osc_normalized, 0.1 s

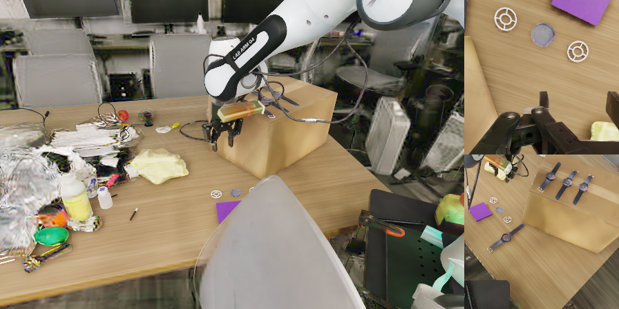R 679 -189 185, 2 2 -100, 51 86 3, 54. Camera 309 544 700, 35 -76 -55, -90 -43 3

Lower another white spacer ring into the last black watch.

[0.001, 0.017, -0.055, 0.000, 0.000, 0.000, -0.33]
